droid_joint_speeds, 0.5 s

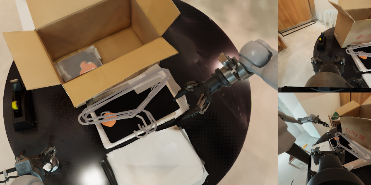R joints 16 11 -69 84 65 -8 -74, 410 -249 220, -1 86 -51, 92 -19 -35, 88. L joints 32 -31 16 -108 -83 39 -36, 549 244 132, 67 -13 -73, -19 -98 0, 89. Camera 142 51 1294, 33 -18 -93, -47 -88 0

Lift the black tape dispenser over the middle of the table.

[0.00, 0.00, 0.00, 0.00, 0.00, 0.00, 0.00, 0.00, -0.57, -0.13, 0.42, 0.53, 0.07, 0.06, 0.39, 0.00]
